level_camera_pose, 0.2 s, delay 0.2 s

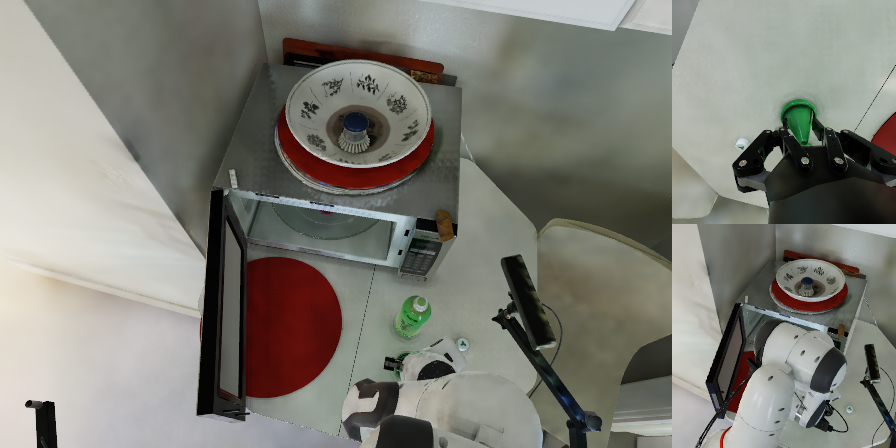R 184 993 163, 5 97 24, -98 0 21, 44. Camera 1028, 0 87 49, 100 0 0
R546748291505597524402500521044

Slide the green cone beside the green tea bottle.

R546748291505597524402500521005
